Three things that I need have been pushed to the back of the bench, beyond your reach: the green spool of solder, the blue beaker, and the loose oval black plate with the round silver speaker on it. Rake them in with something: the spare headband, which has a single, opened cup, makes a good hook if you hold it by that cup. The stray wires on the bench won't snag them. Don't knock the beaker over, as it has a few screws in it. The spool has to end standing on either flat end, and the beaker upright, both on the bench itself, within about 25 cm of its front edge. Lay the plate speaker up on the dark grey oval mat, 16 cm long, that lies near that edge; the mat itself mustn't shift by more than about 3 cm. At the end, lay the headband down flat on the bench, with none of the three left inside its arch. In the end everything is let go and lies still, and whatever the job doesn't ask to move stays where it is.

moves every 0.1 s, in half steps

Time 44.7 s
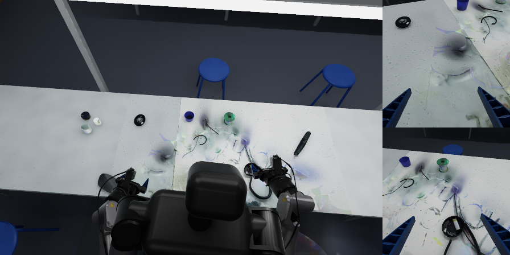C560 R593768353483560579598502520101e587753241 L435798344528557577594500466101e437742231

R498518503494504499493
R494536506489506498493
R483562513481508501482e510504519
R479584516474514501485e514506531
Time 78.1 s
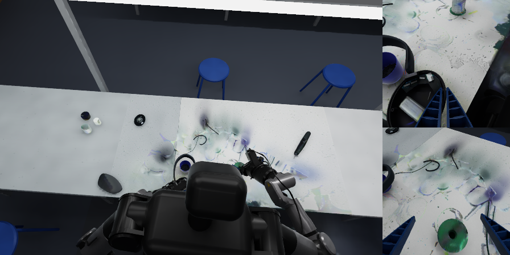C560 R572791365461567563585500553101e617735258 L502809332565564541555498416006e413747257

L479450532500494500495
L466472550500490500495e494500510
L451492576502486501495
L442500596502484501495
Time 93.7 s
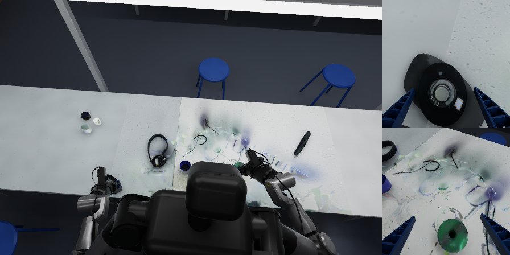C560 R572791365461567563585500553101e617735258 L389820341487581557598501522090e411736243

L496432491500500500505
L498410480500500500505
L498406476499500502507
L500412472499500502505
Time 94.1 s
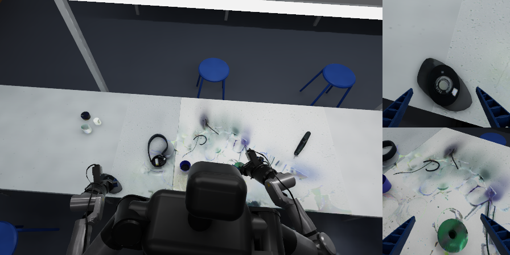C560 R572791365461567563585500553101e617735258 L389805338487581557598500522096e409728237

L499436478500500500505
L498458483e505476480
L499480490e506494490
L498494496
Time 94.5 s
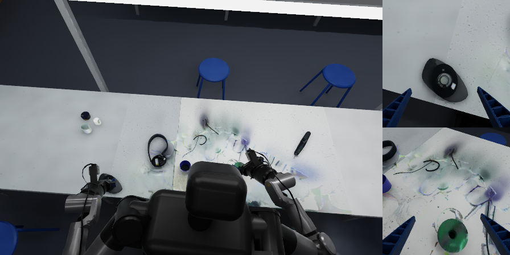C560 R572791365461567563585500553101e617735258 L390795335487581557598500522100e409723233

L497500498
hold
hold
hold
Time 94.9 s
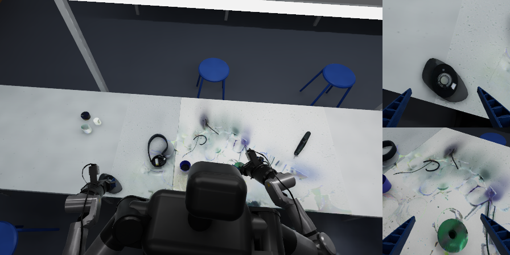C560 R572791365461567563585500553101e617735258 L390795335487581557598500522100e409723233

hold
hold
hold
hold
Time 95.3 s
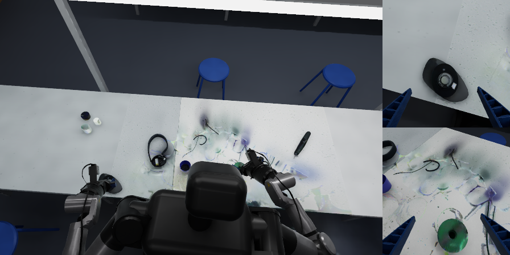C560 R572791365461567563585500553101e617735258 L389795335487581557598500522100e409723233

hold
hold
hold
hold
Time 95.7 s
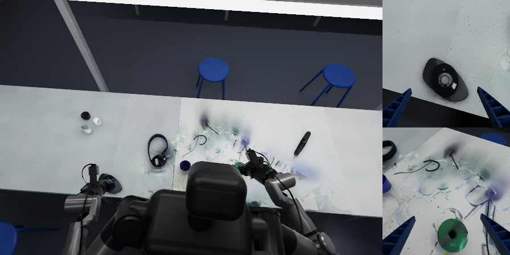C560 R572791365461567563585500553101e617735258 L389795335487581557598500522100e409723233

done
